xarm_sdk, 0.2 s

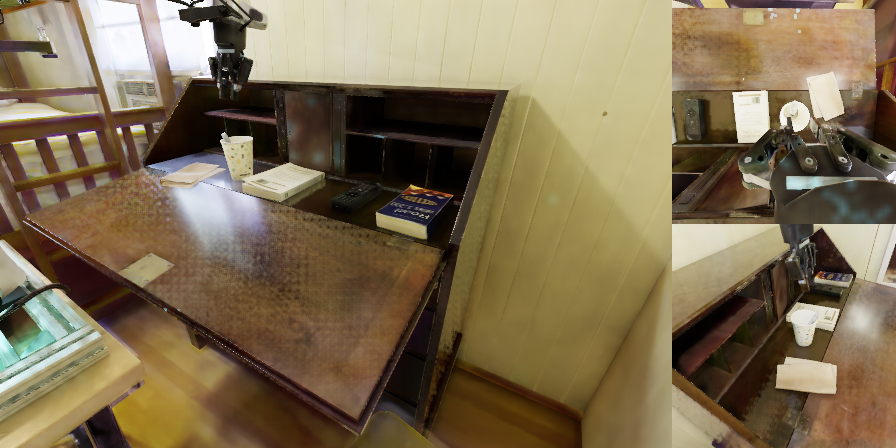R 575 25 225, -22 0 -98, -2 100 0, 37. Camera -11 -696 307, 74 49 -46, 55 -83 0
arm.set_servo_cartesian([575.2, 24.7, 225.2, 180.0, -12.8, -178.7])
arm.set_gripper_position(360)

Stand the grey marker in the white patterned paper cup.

arm.set_servo_cartesian([573.0, 27.3, 228.2, 180.2, -14.2, -178.7])
arm.set_gripper_position(361)
